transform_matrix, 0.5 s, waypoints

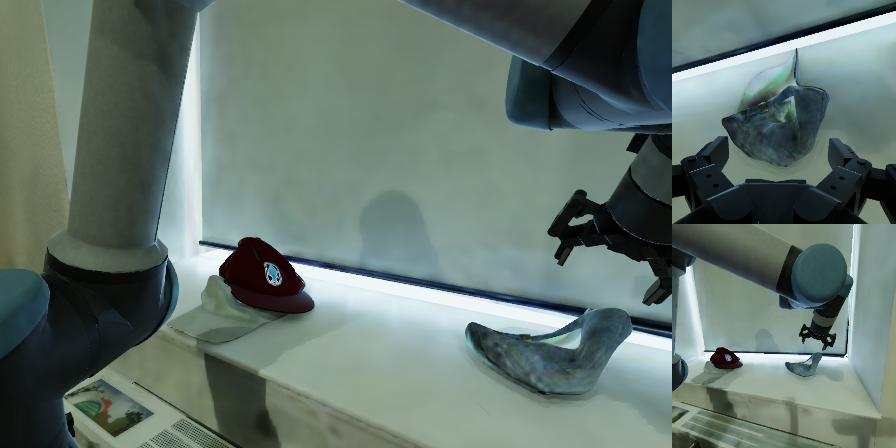R 372 -509 186, 61 15 -78, -19 -93 -32, 85. Camera -155 -390 339, 90 38 -20, 39 -92 0
matrix: 0.770 -0.194 0.607 0.372 -0.349 -0.926 0.146 -0.509 0.534 -0.324 -0.781 0.186; gripper: 0.085

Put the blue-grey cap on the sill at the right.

matrix: 0.745 -0.142 0.652 0.374 -0.326 -0.930 0.171 -0.552 0.582 -0.340 -0.739 0.169
